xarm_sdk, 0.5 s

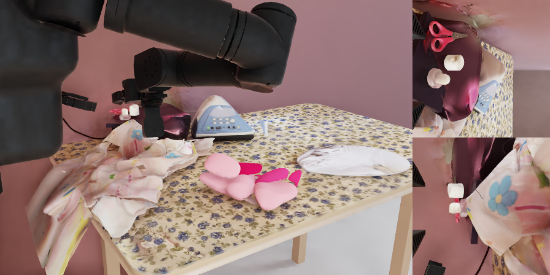R 335 181 190, 34 87 -35, -93 37 0, 51. L 279 316 160, 92 -13 -37, -14 -99 -1, 72. Camera -278 -807 455, 64 70 -32, 74 -68 0
right.set_servo_cartesian([335.4, 181.4, 190.4, 179.7, 69.7, -111.8])
right.set_gripper_position(402)
left.set_servo_cartesian([279.0, 315.6, 159.9, -179.2, -68.4, -9.1])
left.set_gripper_position(570)

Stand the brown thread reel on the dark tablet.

finish()
